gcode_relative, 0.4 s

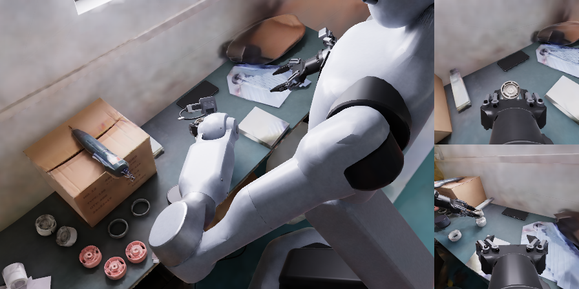R 297 -334 189, 79 20 -58, 24 -97 -1, 90. L 454 -121 117, 46 -61 -65, -79 -62 3, 52. Camera 36 691 1018, 28 -62 -74, -91 -41 0

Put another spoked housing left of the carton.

T2 G91 G1 X0.1 Y2.0 Z-2.4 A0.2 B0.1 C0.1 S41.0
